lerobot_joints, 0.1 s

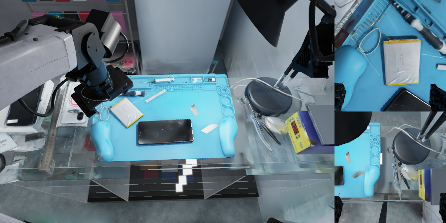R joints -13 76 99 -83 -6 -13, 276 -272 317, 49 0 -87, 2 -100 1, 94. L joints -18 100 77 -58 -5 -57, 342 138 105, 18 3 -98, 63 -77 9, 85. Camera 54 -2 561, 48 -3 -87, -3 -100 2
{"right_j1.pos": -12.6, "right_j2.pos": 76.4, "right_j3.pos": 98.5, "right_j4.pos": -83.4, "right_j5.pos": -5.8, "right_j6.pos": -13.0, "right_grip.pos": 100, "left_j1.pos": -17.6, "left_j2.pos": 100.3, "left_j3.pos": 77.1, "left_j4.pos": -57.5, "left_j5.pos": -4.8, "left_j6.pos": -57.4, "left_grip.pos": 90}

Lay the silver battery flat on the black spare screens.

{"right_j1.pos": -12.6, "right_j2.pos": 76.4, "right_j3.pos": 98.5, "right_j4.pos": -83.4, "right_j5.pos": -5.8, "right_j6.pos": -13.0, "right_grip.pos": 100, "left_j1.pos": -19.5, "left_j2.pos": 105.9, "left_j3.pos": 79.0, "left_j4.pos": -56.1, "left_j5.pos": -5.9, "left_j6.pos": -61.3, "left_grip.pos": 89}
